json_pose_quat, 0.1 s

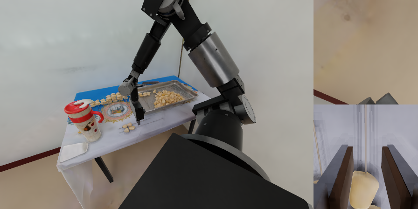R 496 -392 43, -1 0 -100, -88 48 0, 18. L 415 539 304, -2 -1 -100, -100 0 2, 74. Base. Head -55 36. Camera 105 -46 556, 46 -67 -59, -82 -57 0
{"right": {"position": [0.496, -0.392, 0.043], "rotation": [0.003, 0.510, -0.860, -0.001], "gripper": 0.018}, "left": {"position": [0.415, 0.539, 0.304], "rotation": [0.012, 0.708, -0.706, -0.002], "gripper": 0.074}, "base": [0.000, 0.000, 0.000], "head": [-0.960, 0.620]}

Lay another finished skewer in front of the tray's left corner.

{"right": {"position": [0.500, -0.398, 0.078], "rotation": [0.002, 0.496, -0.868, -0.002], "gripper": 0.017}, "head": [-0.958, 0.620]}
